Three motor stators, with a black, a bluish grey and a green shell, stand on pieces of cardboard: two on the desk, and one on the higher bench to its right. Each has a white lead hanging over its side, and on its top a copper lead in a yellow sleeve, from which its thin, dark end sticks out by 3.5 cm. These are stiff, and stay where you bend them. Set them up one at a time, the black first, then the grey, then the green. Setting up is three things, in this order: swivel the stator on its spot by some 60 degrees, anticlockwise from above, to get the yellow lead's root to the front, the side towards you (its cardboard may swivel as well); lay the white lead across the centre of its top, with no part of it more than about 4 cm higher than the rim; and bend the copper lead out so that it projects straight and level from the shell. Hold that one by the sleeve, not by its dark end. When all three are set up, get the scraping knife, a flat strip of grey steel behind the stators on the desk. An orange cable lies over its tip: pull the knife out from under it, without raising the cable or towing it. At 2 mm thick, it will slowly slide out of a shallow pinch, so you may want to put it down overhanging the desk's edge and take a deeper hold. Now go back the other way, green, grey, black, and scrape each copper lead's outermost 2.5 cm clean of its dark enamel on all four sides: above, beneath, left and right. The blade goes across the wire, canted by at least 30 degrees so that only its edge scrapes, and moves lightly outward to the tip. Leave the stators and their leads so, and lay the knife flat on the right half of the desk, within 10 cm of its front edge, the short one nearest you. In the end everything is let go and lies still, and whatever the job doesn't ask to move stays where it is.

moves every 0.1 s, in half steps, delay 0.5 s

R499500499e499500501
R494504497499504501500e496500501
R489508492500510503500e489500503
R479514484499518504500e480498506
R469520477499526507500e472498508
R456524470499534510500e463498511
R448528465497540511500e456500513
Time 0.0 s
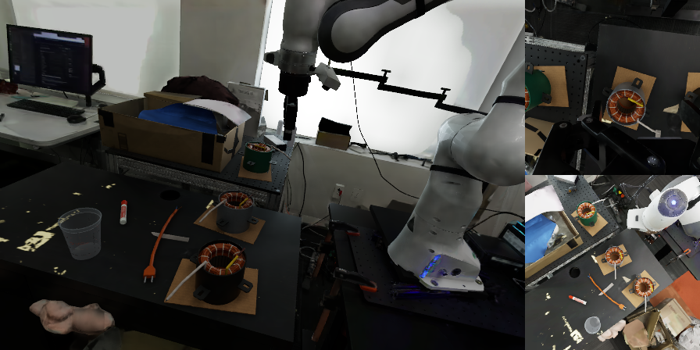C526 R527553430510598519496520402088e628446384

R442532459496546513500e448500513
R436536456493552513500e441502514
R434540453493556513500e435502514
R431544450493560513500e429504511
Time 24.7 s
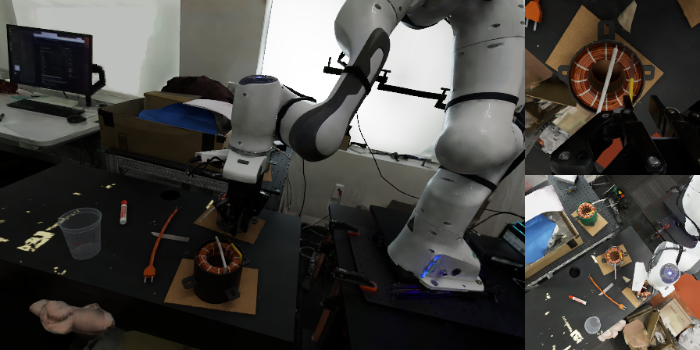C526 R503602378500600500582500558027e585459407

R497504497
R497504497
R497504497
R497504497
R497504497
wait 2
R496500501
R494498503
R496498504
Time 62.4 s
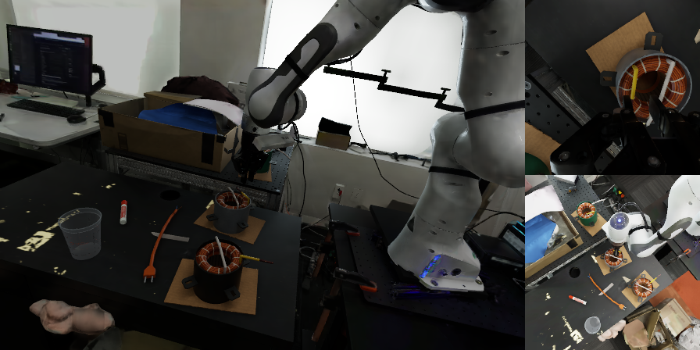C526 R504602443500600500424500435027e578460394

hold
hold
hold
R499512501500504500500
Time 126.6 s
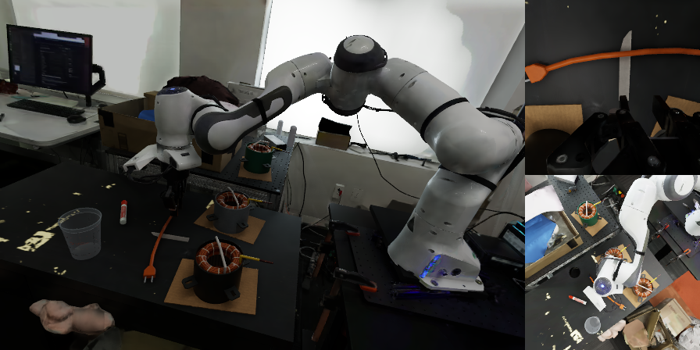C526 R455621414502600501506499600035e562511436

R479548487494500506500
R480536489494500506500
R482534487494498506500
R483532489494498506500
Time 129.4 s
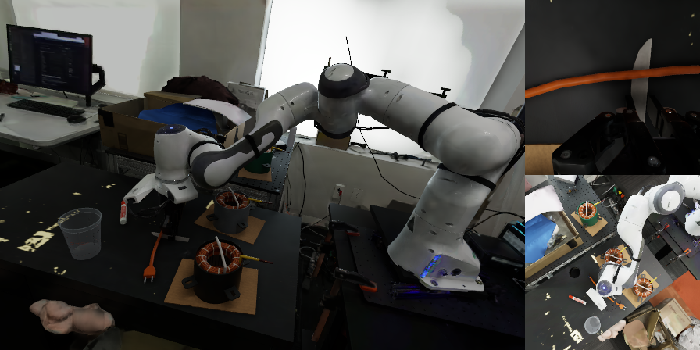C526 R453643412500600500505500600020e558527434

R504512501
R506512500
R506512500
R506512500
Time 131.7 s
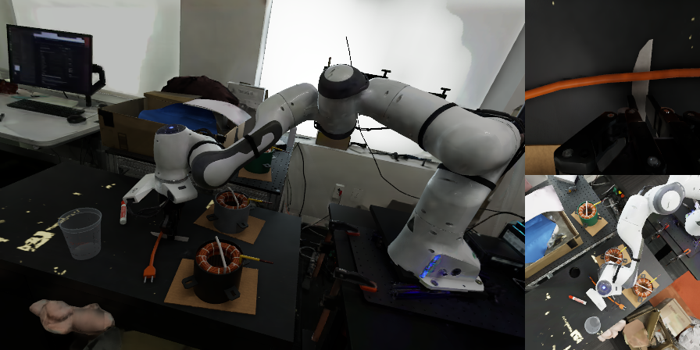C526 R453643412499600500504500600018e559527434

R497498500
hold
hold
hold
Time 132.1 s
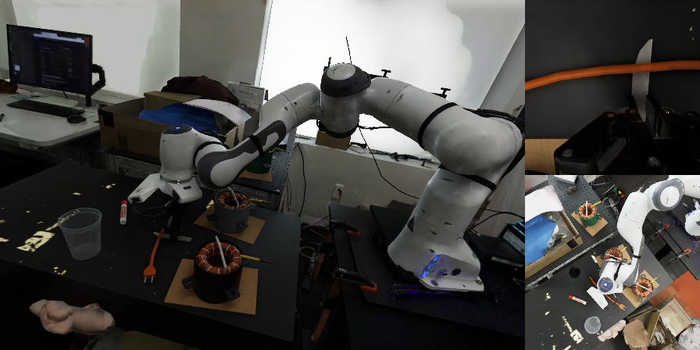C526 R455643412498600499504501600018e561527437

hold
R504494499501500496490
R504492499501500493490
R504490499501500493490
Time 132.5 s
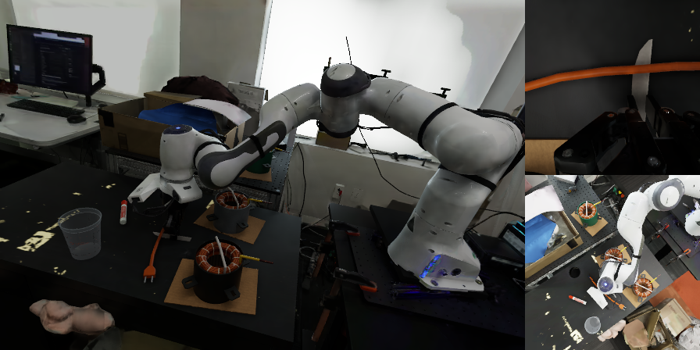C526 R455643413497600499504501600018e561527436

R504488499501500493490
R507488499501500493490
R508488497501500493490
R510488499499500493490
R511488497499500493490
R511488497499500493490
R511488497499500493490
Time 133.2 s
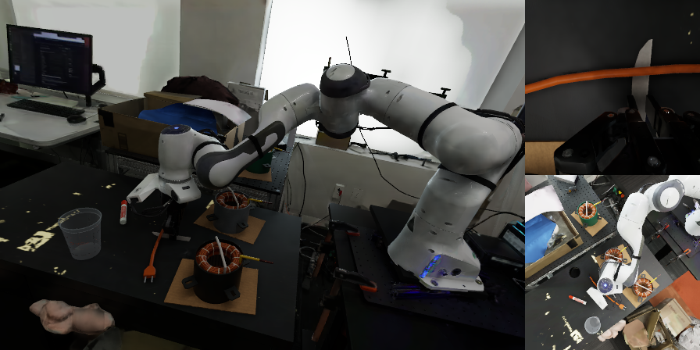C526 R454643413498600499504501600018e560527436

R510488496
R508490497
R504492499
R503492500
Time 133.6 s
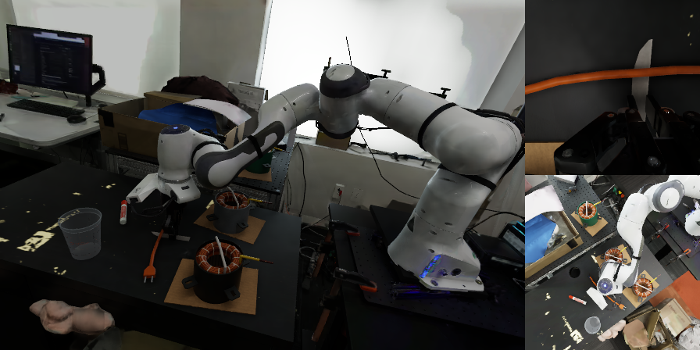C526 R454643413498600500503500600018e560527436

R501492501
R500492503
R500492503
R499494501
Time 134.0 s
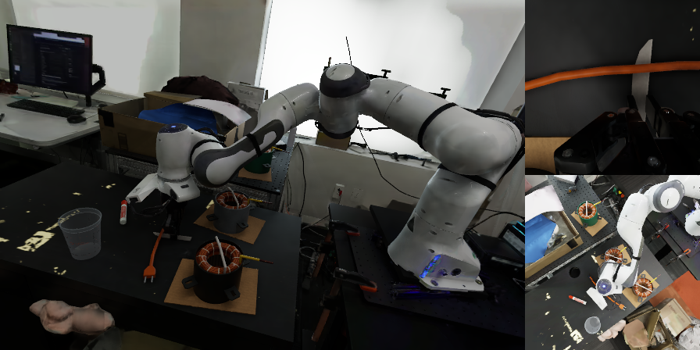C526 R455643412501600499504501600018e560527435

R499494501
R500496500
hold
hold
hold
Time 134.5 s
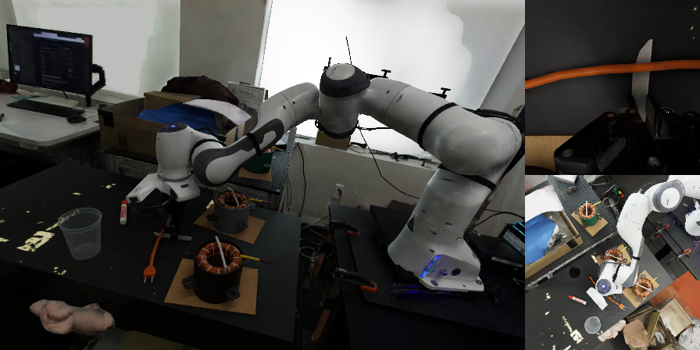C526 R455642412501600499504501600018e560527435

hold
hold
hold
hold
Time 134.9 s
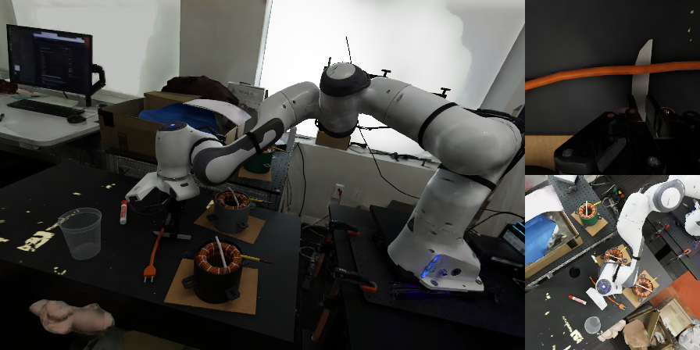C526 R455642412501600499503501600018e560526435

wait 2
R503500500
R506500500
R511500500
R516500499
R520498500
R523498500
R524498499
R525498497
R524498496
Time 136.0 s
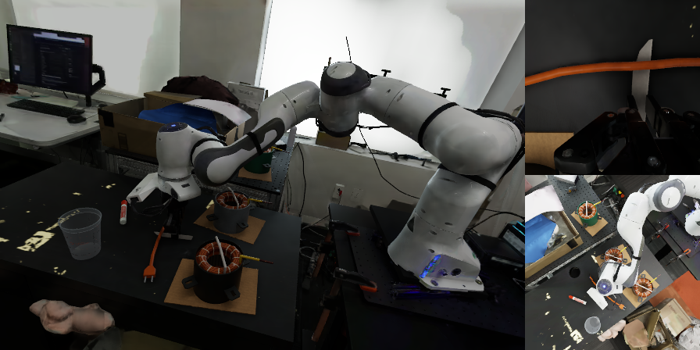C526 R456642412502600499503501600018e560526436

R523498497501502507490
R524496499501502507490e527494527
R525496500503502506490e530494530
R523492500501502507490
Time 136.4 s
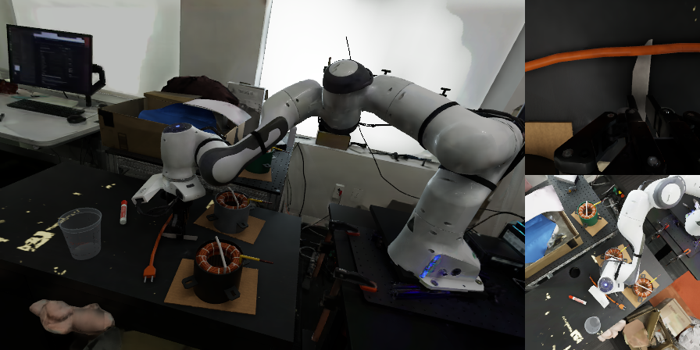C526 R460642412503600499503501600018e562524438

R518488496501502507490
R513474493501506507490
R507460490503510508490
R500438489503518508490
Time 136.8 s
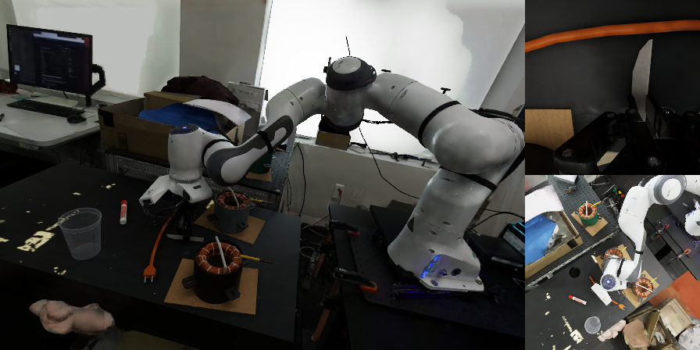C526 R465642412504600498504501600018e564522440

R497420489503522508490
R500398486504530507490
R507382484503536506490
R516376479503540503490
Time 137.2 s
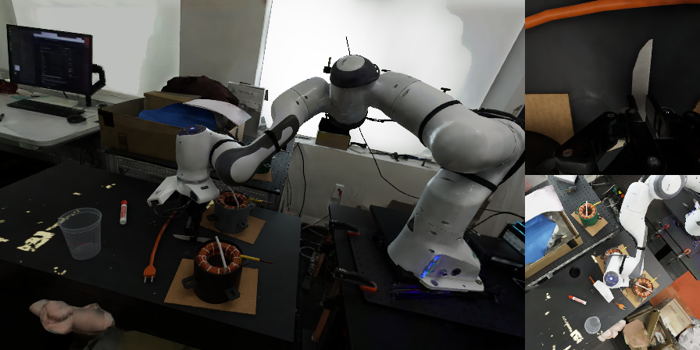C526 R470642412505600498506502600018e568520443

R521374476503542503490
R531388469503542503490
R537402463503542503490
R547422453503542503490
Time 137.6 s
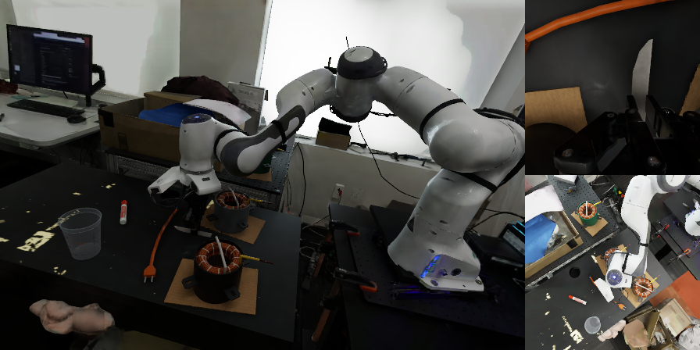C526 R471632410502600498518501598018e571514445

R551434446503542503490
R555450439503542503490
R555460434501540504490
R541468442501534507490
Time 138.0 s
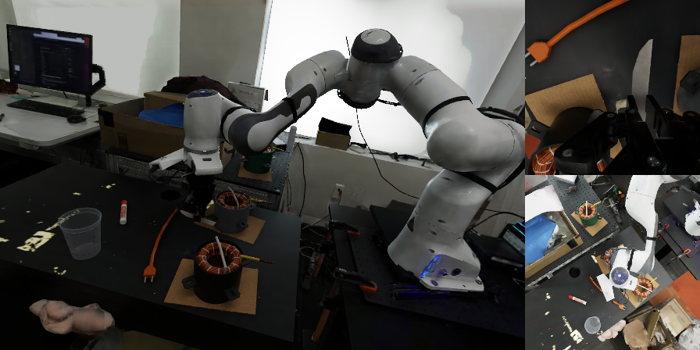C526 R475616406502600498538501592018e576503445

R538472439500532508490
R537472438500532508490
R538472431499534510490
R518470448500524511490
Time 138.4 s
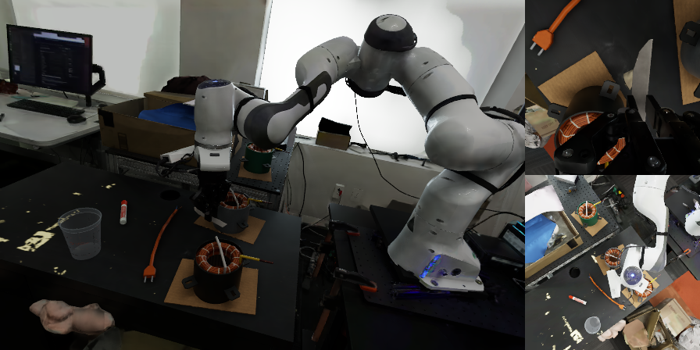C526 R485609397504600499557498582018e580495445

R520470446500524511490
R520470443500528511490
R527470434499532513490
R514470446499524513490
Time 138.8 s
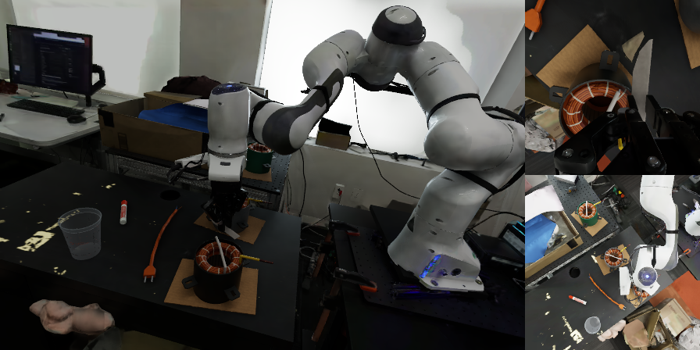C526 R495609388505600500570496572018e582491444

R516470445499524513490
R517470441500526514490
R524470431499530513490
R510470442500522514490
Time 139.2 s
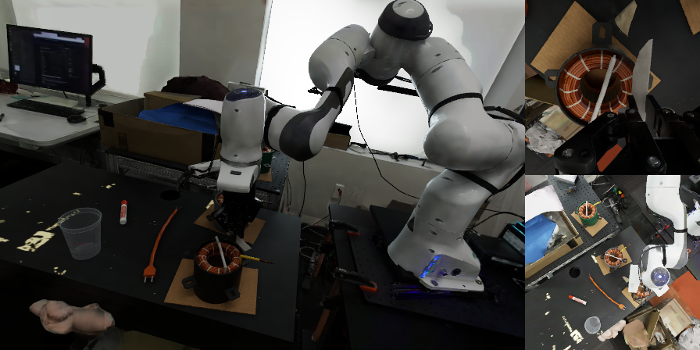C526 R503609380506600500579495561018e583487442

R510470439500524514490
R511470435500526514490
R517472426500528514490
R521476419500532514490
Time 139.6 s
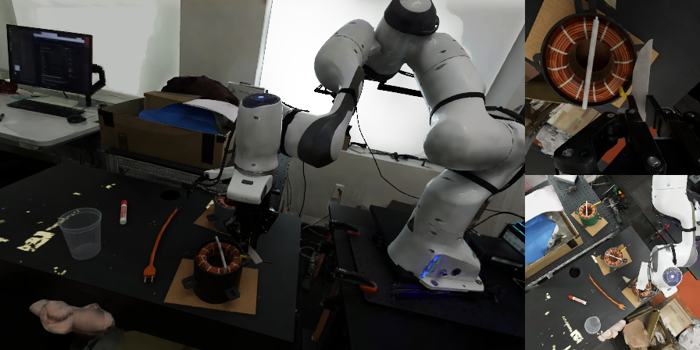C526 R512609372506600500587494549018e584483440

R523482415500534514490
R507482428499526516490
R501492434500526517490
R496502439500528517490
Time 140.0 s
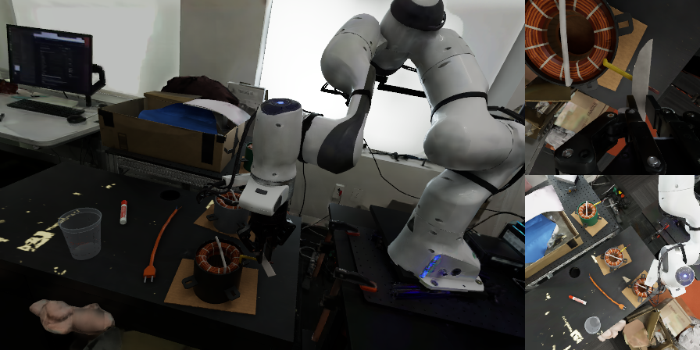C526 R521609364507600500593494536018e584480437

R492522443500530517490
R487536448497528517490
R477548458497526517490
R470550465496524516490
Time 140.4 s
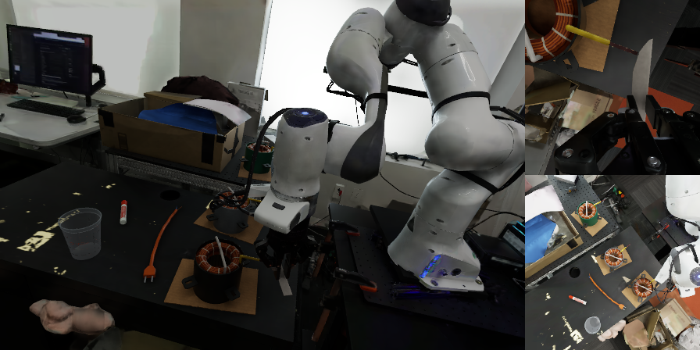C526 R530610355508600501598492519018e582477433

R465542467494520514490
R458534466493516513490
R453528462491512514490
R452524458490508513490
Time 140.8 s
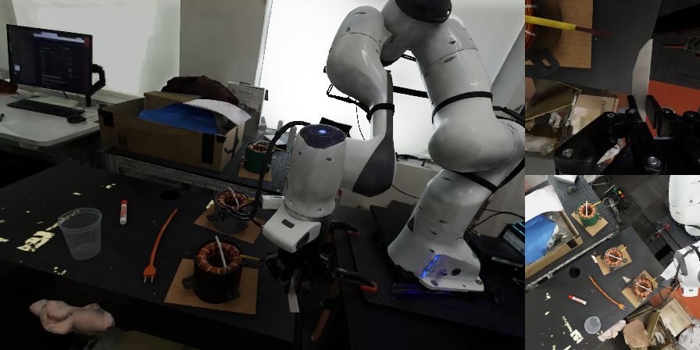C526 R536615350507600502600493502018e578476428

R453522456490506513490
R455518455490504513490
R455516455490502513490
R455514455489502511490
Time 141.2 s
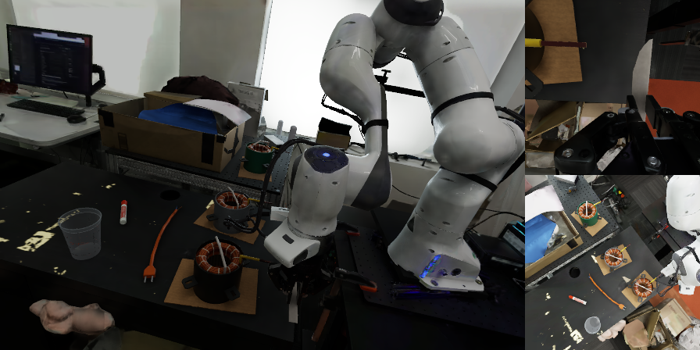C526 R538623351506600504599494489018e573479426

R455514455489502511490
R456512456489500511490
R456506456489498511490
R456502456489496511490
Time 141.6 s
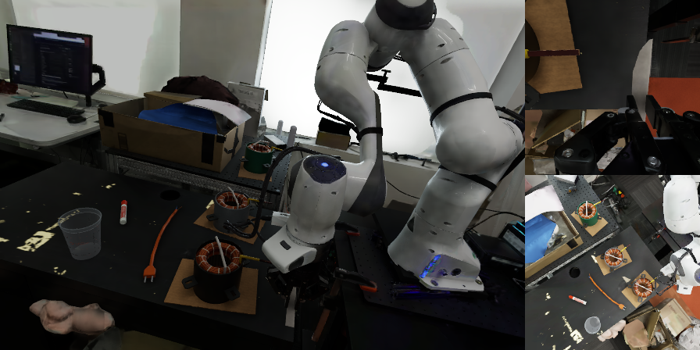C526 R538627352505600505599495483018e570481425

R456498456490496513490
R456498456490496513490
R456496456490496513490
R463498463492496508490
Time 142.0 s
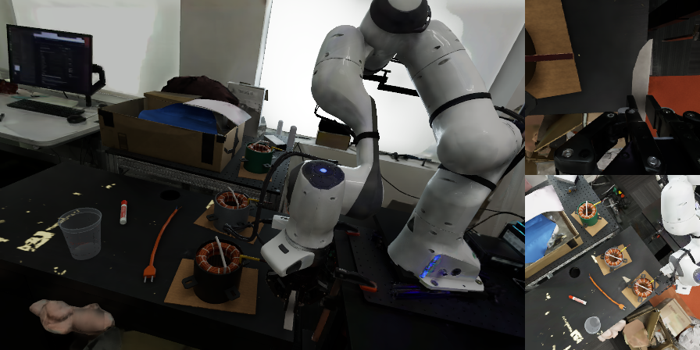C526 R538630352505600504598495480018e569483425

R475498475494496506490
R486498486
R494498494
hold
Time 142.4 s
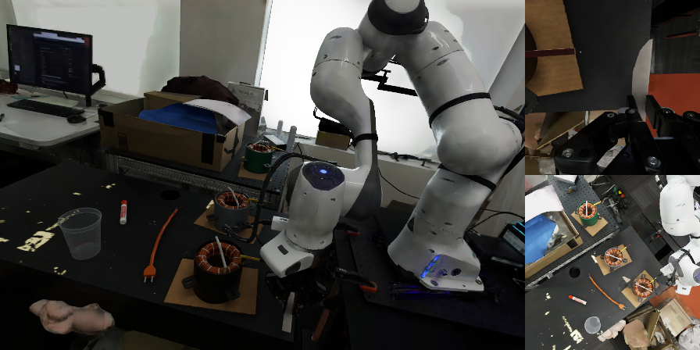C526 R537630350503600503598497480018e568484426

R501496504
R503496506
R503496506
R503498506
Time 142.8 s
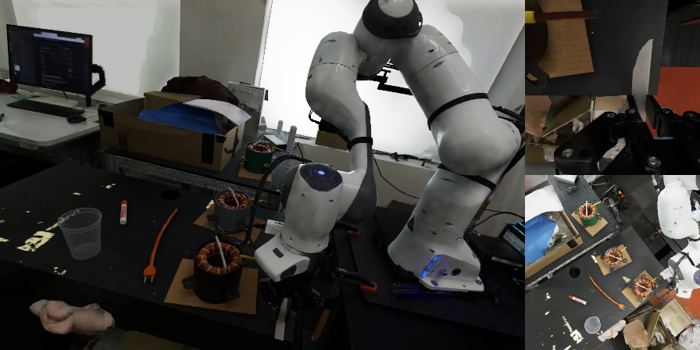C526 R533630346500600500598500482018e566487426

R503498508
R503498508
R504498507
R503498506
R504498504
R504498504
R504498504
R503498503
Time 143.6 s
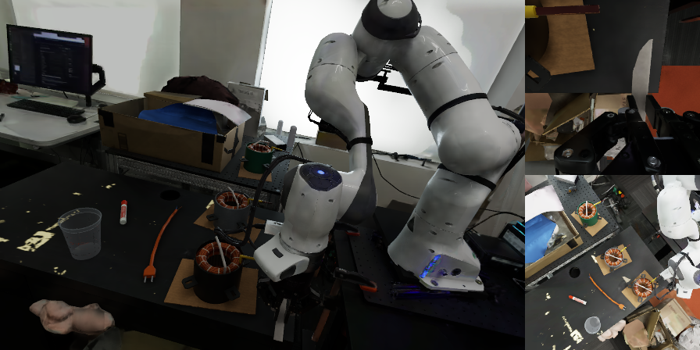C526 R532630345500600499598500482018e566487426

hold
hold
hold
hold
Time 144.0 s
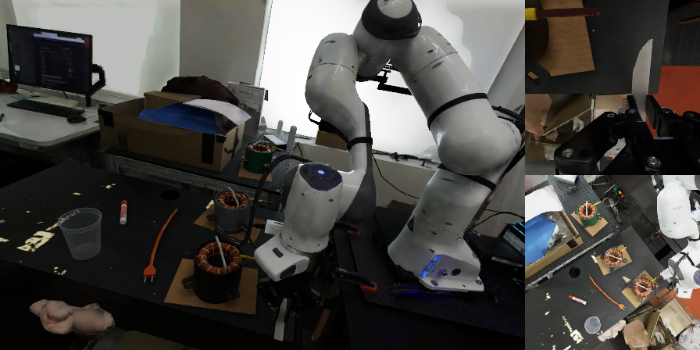C526 R533630346500600499598500482018e566487426

hold
hold
hold
R500508500
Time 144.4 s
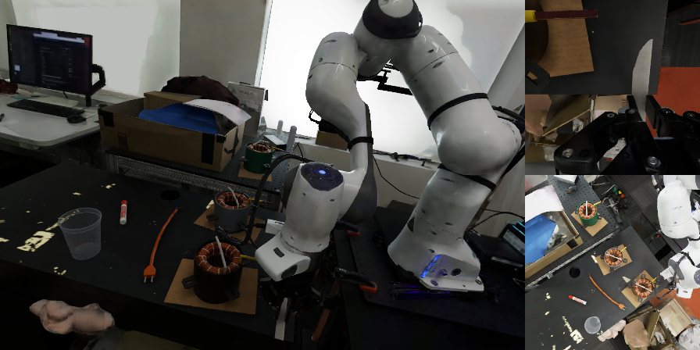C526 R533630346500600500598500482018e566487426

R500518500
R500534500
R499548499
R497556494
R494558486
R490554482
R490552482
R490546482
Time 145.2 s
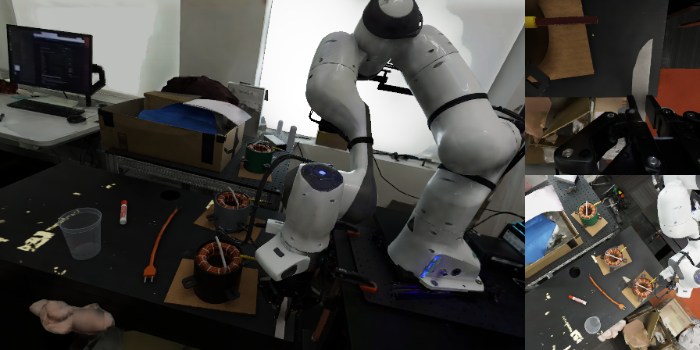C526 R533631347500600501598500483018e566487426

R492544483
R492538483
R493536484
R493530484
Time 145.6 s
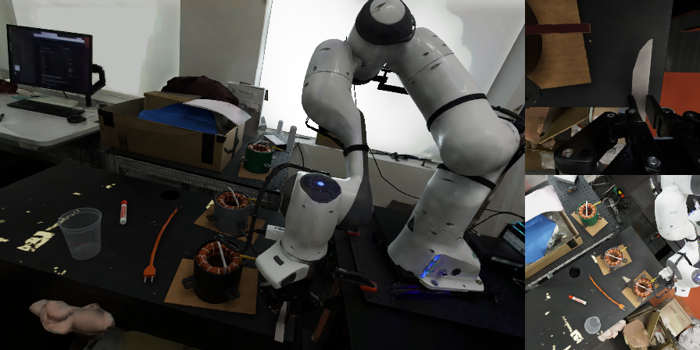C526 R534636348500600502599500483018e564490426

R494526486
R494524486
R496522487
R496522487497502500540
